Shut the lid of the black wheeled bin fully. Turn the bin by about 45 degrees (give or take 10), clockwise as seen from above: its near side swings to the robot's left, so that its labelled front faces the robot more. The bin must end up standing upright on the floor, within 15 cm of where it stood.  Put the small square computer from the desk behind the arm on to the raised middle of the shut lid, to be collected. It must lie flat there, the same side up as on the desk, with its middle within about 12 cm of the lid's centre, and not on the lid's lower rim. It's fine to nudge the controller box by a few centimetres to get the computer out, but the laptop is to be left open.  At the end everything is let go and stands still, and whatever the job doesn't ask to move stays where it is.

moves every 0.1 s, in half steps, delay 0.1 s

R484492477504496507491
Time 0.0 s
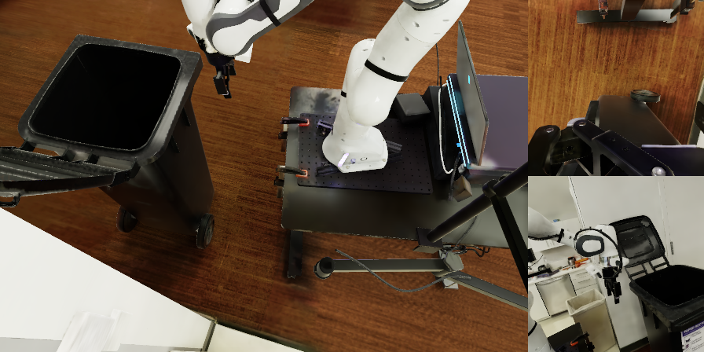C563 R475703430516599499489501401087e573590407

R465482453507494515491
R450474432511490522493
R462476441509494518500
R464470437510494520500
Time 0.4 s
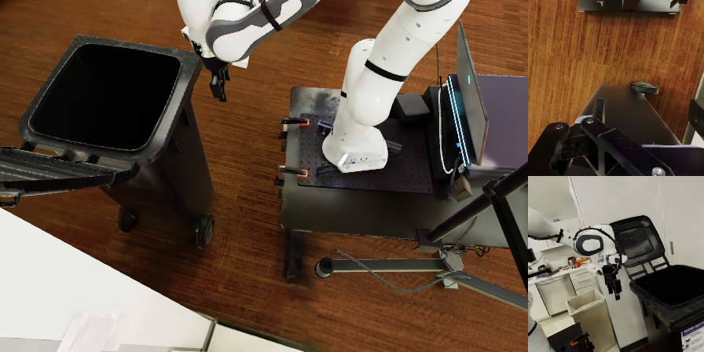C563 R471702426512599502492503400078e573590406

R464468440511494522500
R457464433513494525500
R471472448511496519500
R472470447512494521500
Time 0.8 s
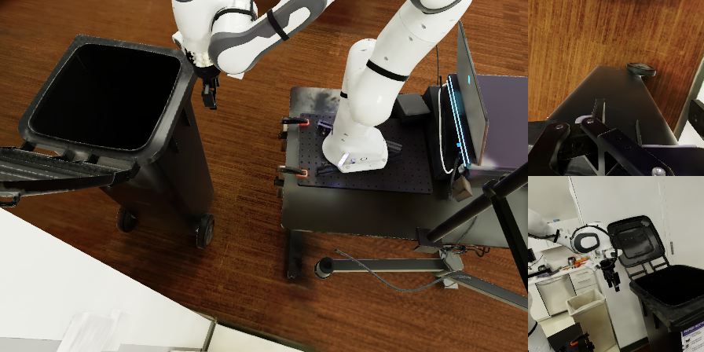C563 R463698415501600506497506400078e575590405

R467468445513494522500
R462464437513492525500
R473470451511494519500
R472468447511494519500
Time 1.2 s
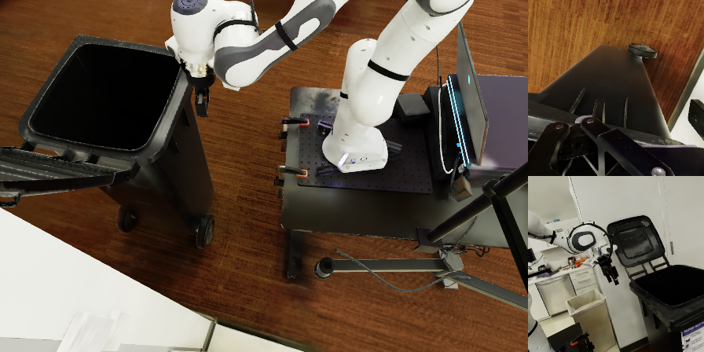C563 R458694407492599511500511401078e577590403

R467464445512494521500
R458458434513494525500
R467464450510496520500
R467460445510496520500
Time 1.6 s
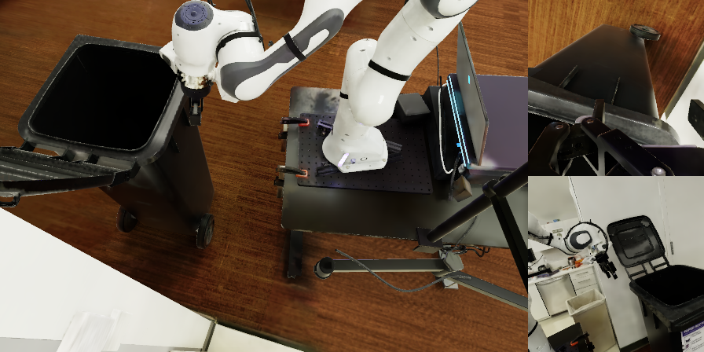C563 R452690397482597515503516401078e578590402

R464456445510494520500
R458450434512492523500
R466460448510494517500
R466460444510496517500
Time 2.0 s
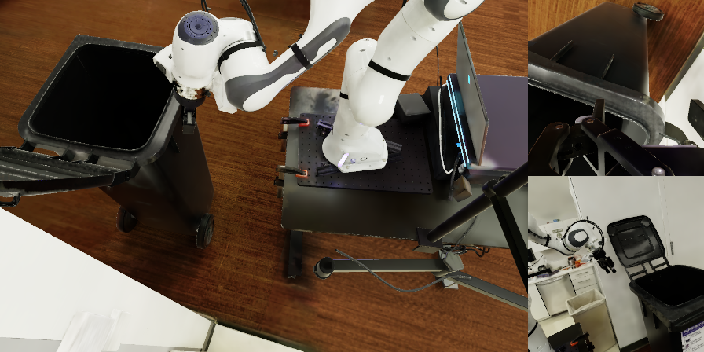C563 R447685388472594519505521402078e578591400

R461458439509494518500
R453454430511494522500
R462466446508496516500
R460466442508496516500
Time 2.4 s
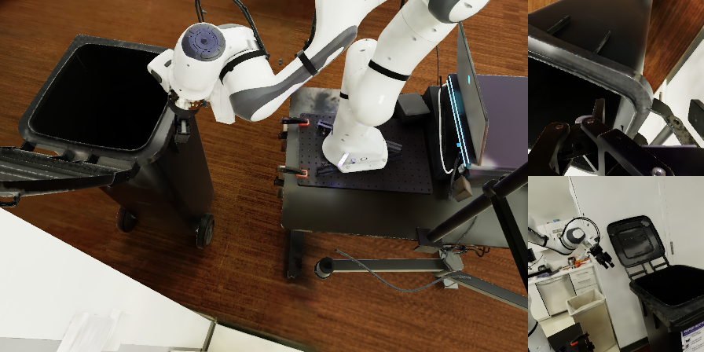C563 R444680380464591522507526404078e578591399

R457462440509494518500
R450454429510492520500
R460464445507496515500
R453454430509494518500
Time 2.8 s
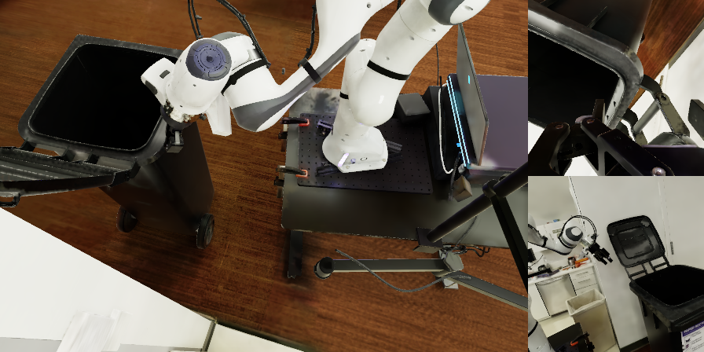C563 R439673370455586524508531405078e576591397

R444442419512492523500
R438428397514490527500
R435420385513490529500
R436416382512490528500
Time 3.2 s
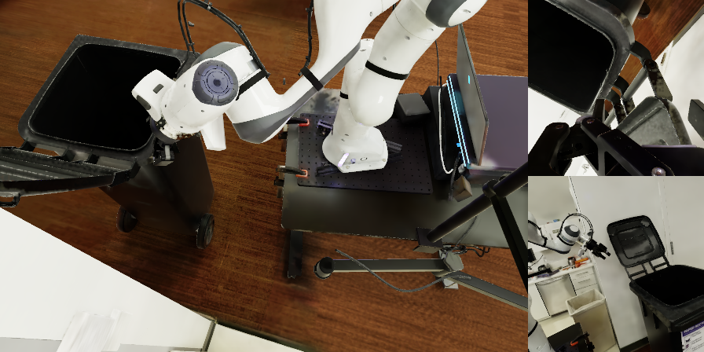C563 R434666359445580526510537407078e574591396

R438414386514492527500
R439412387513494525500
R441410386513494525500
R442408385511494526500
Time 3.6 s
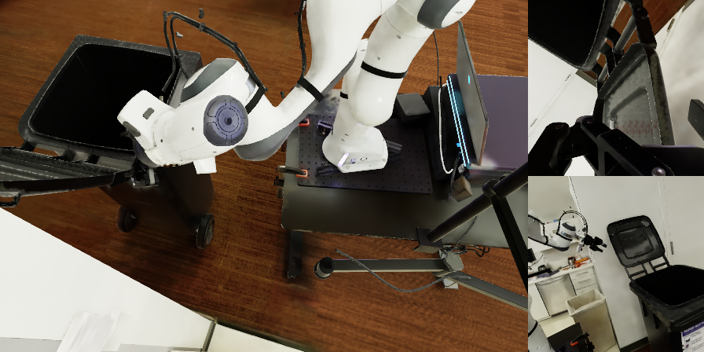C563 R426652339431567527510546412078e565591393

R444406384510492524500
R446406383509492523500
R449406381509492523500
R460434414504496514500
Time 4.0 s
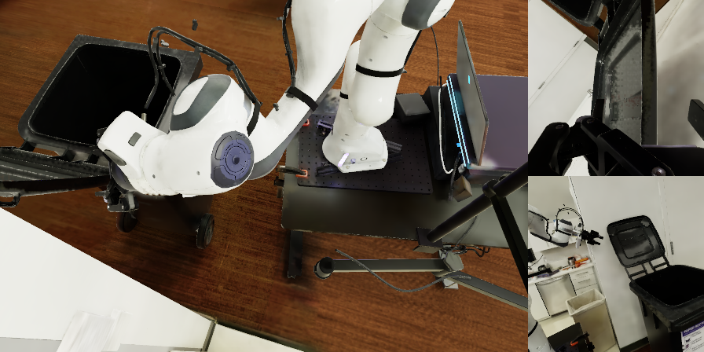C563 R421640324422556527509553415078e556592392

R469466449501500506500
R476488479
R482494494
R489494497
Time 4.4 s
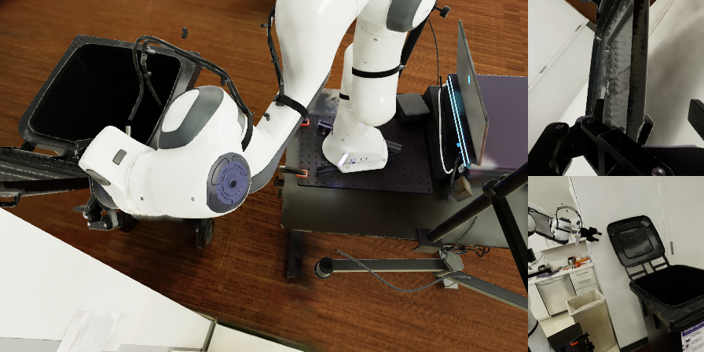C563 R417632314418551526508555417078e547594390

R496492498
R498494497
R499496498
hold
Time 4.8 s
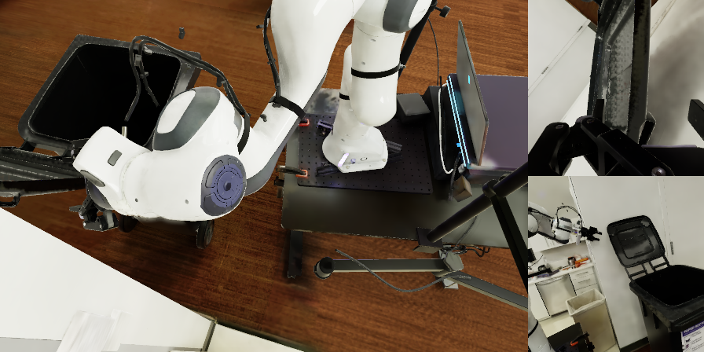C563 R416632313418551527507555417078e546595390

hold
hold
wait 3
R477516509
R452530517
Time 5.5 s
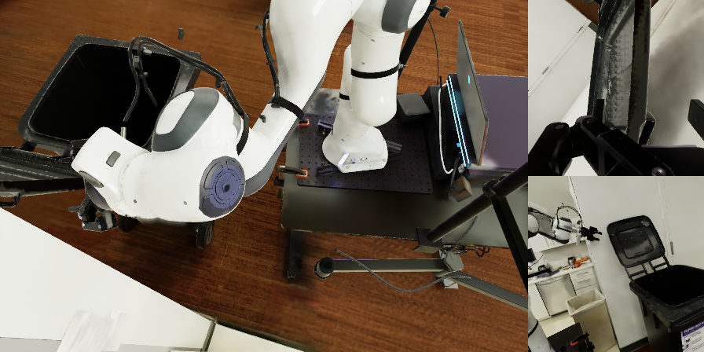C563 R416632313418551527507555417078e545595390

R428544525
R434540519
R428544516
R424542513
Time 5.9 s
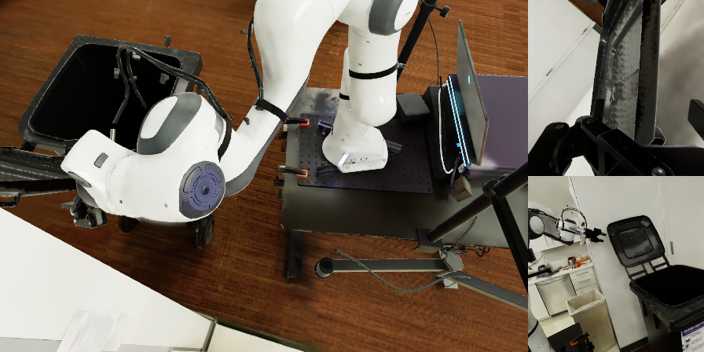C563 R410636317418550529505557418078e541597390

R432534511496496500500
R430534516494496501500
R430534519491496501500
R452514533484498500500
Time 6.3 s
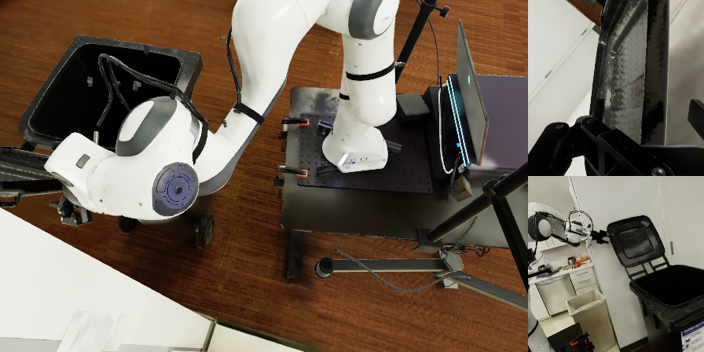C563 R399643321419550529505556417078e533600390

R474492546478498499500
R499472564470500497500
R518462580466500497500
R530464573473500498500
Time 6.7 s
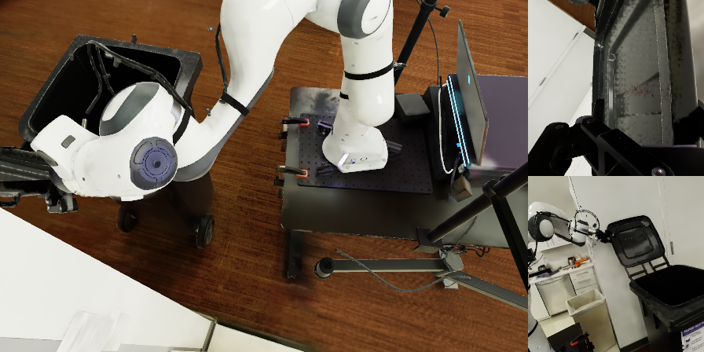C563 R393644326420555524505546411078e532600393

R536460590475502501500
R539458603475504501500
R540458613472504500500
R542460624471504501500
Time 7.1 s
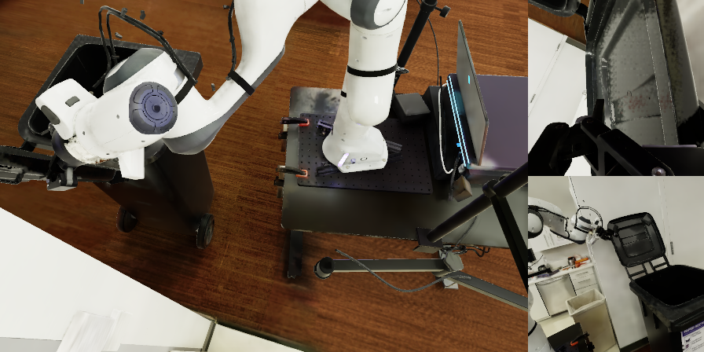C563 R395641334421560514506530405078e540596396

R544464630471504501500
R545468632471504501500
R544476635471504501500
R544482635468504501500
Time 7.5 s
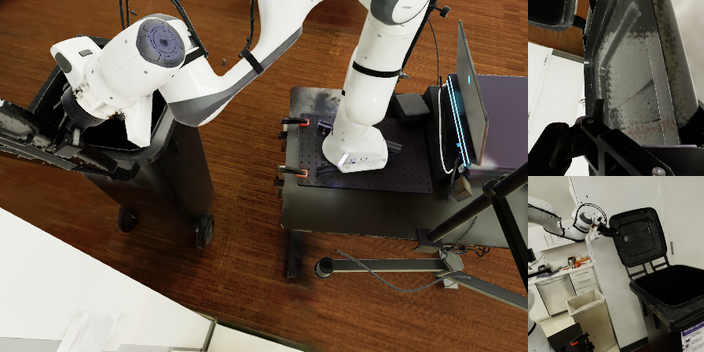C563 R397637345423563505505514401078e551592398

R542488631469502502500
R544494627471508501500
R547500621472516503500
R548502611473518502500
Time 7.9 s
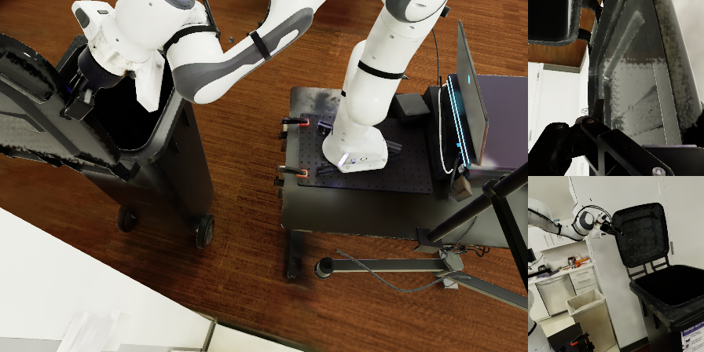C563 R401637364424565495502495400078e561591399

R550508605474524504500
R551512604476530503500
R547510586480528502500
R544512588478532502500
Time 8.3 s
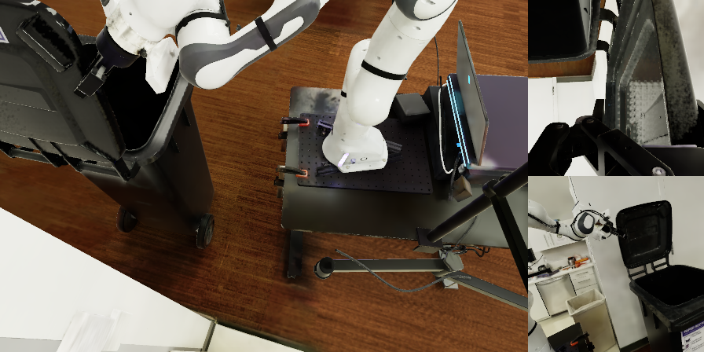C563 R405639378425566496491484402078e567590400

R540516593475536501500
R534512583478532502500
R529516583477532500500
R527520584474534499500
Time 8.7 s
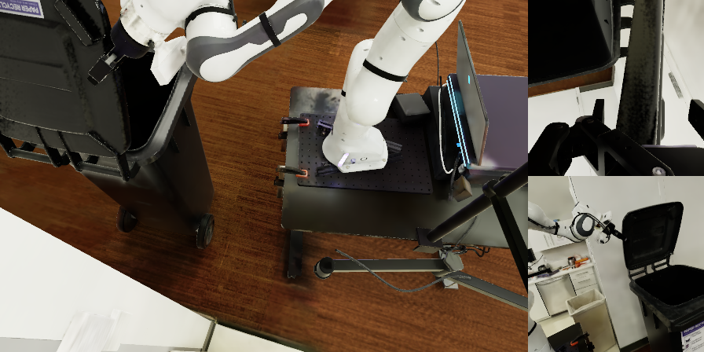C563 R408644390427568501475475406078e570590400

R526516573477530500500
R523522577478532499500
R524526579477534497500
R521520569480530498500
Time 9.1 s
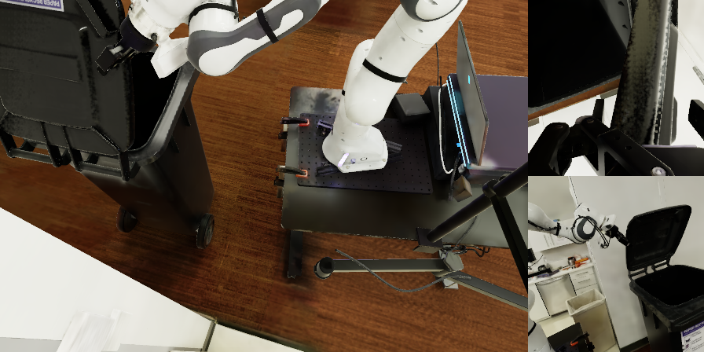C563 R410649399429571504463467413078e571590400

R519526570477530497490
R517530571475532497490
R515530563475530497492
R512538563471524499500
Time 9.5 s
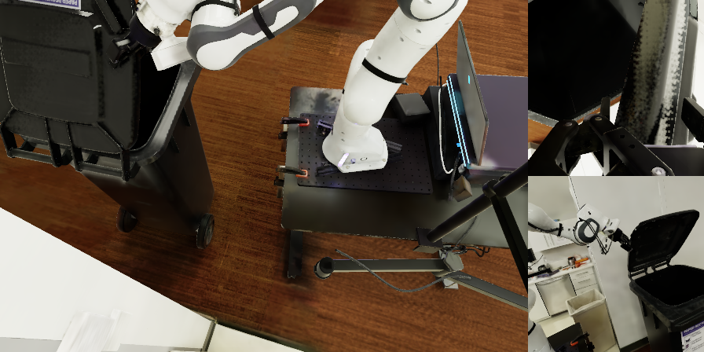C563 R413655410434574507449462423068e570590400

R512544563469520500500
R512550565469518502500
R509556565468512505500
R507562566468508510500
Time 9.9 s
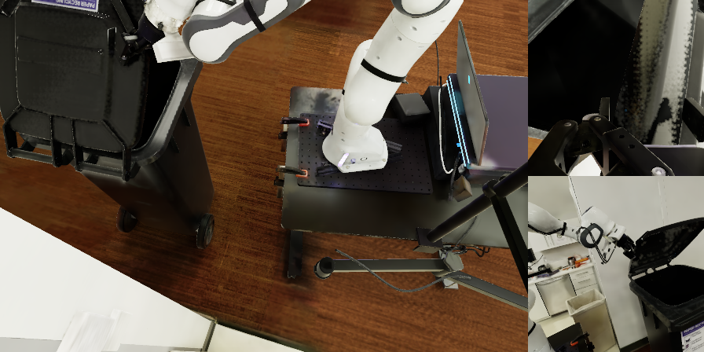C563 R415665419438578502438452438069e567590403

R505568567470506511500
R503548555478506511500
R501550548481506511500
R500552547479506512500
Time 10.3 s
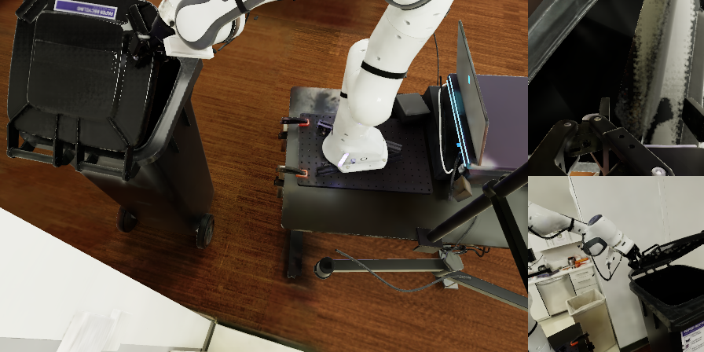C563 R418676427437577490437442449069e563590408

R500564551475506513500
R498548543482506509500
R494548541482504509500
R489542537477504512500
